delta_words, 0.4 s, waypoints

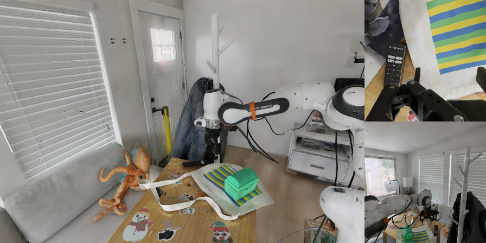R 126 514 794, -1 100 0, 30 0 -95, 76. Camera 629, -2 37 93, 100 6 0

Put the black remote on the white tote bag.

R left 75 down 17 away 73 cw 10 close 6
